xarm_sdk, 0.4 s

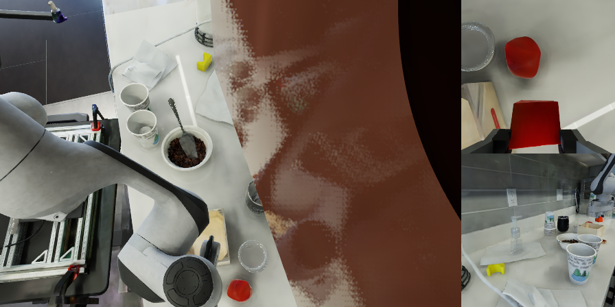R 438 -325 106, 1 -1 -100, -27 -96 1, 36. Camera 494 -353 844, 4 45 -89, 100 -8 0
arm.set_servo_cartesian([438.2, -324.8, 106.3, 179.7, -0.5, -15.8])
arm.set_gripper_position(397)

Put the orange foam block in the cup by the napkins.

arm.set_servo_cartesian([391.4, -204.2, 171.9, 180.2, 0.1, -15.7])
arm.set_gripper_position(372)
